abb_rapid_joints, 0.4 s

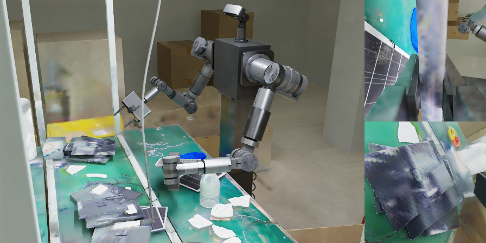R joints 114 -75 -99 -108 15 71 -46, 566 -290 212, 83 12 -54, 51 -55 67, 80. L joints -115 -79 106 -67 -90 102 4, 418 203 135, -37 -89 -27, -9 -25 96, 11. Camera 951 1735 944, -32 -88 -34, -94 35 0
T_ROB_R: MoveAbsJ [114.2,-74.8,-98.6,-108.0,15.2,71.5,-45.7], vmax, fine, tool0;
T_ROB_R: g_MoveTo 79.6;
T_ROB_L: MoveAbsJ [-115.1,-79.4,105.9,-66.5,-89.9,101.7,4.0], vmax, fine, tool0;
T_ROB_L: g_MoveTo 10.7;

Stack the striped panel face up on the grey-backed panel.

T_ROB_R: g_MoveTo 79.8;
T_ROB_L: MoveAbsJ [-118.6,-79.8,126.5,-63.3,-93.0,100.8,11.7], vmax, fine, tool0;
T_ROB_L: g_MoveTo 0.0;
